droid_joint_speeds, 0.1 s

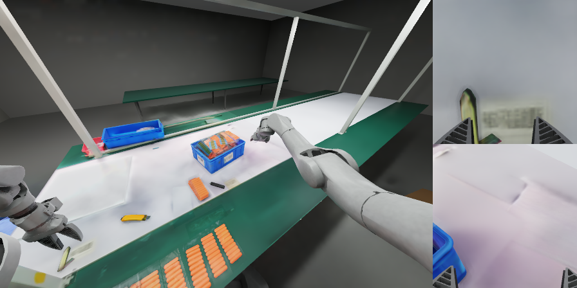R joints 4 -10 -18 -50 44 -51 -33, 847 -267 223, 69 -16 -71, -23 -97 1, 99. L joints -52 75 162 -48 -110 52 -24, 253 692 66, -6 -3 -100, 49 -87 0, 57. Base. Camera 54 24 733, 83 3 -56, 2 -100 -2

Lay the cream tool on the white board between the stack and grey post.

[0.00, 0.00, 0.00, 0.00, 0.00, 0.00, 0.00, 0.16, 0.05, 0.08, -0.23, 0.14, -0.04, 0.05, 0.01, 0.51, 0.000, 0.000, 0.00]
